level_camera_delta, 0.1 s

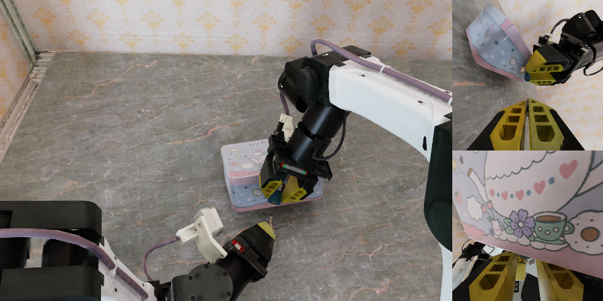R 76 588 370, -39 88 -28, 92 38 -11, 23. L 51 595 305, 57 13 81, 38 -92 -12, 1. Camera 697, -1 78 62, 100 2 0

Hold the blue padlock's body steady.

R500500500500500500477 L503502508500502501499
